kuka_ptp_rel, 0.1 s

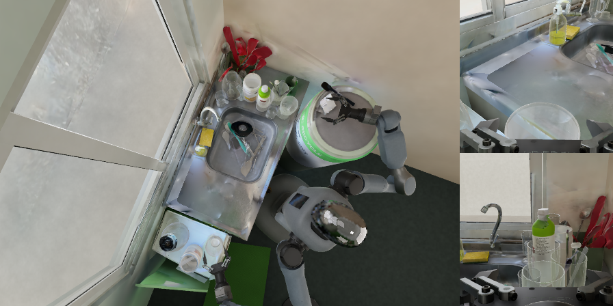R joints -121 54 120 120 66 -33 -55, 300 -444 267, 89 40 -24, 40 -91 -1, 103. L joints 148 -53 -119 -115 -61 15 63, 252 456 148, 72 -45 -52, -53 -85 0, 102. Camera 391 141 1454, 10 -9 -99, -76 -66 -1

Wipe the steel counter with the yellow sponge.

L: PTP_REL {A1 0.86, A2 3.06, A3 -2.23, A4 -0.15, A5 -0.37, A6 1.74, A7 -0.08}
L: GRIP(103.2)
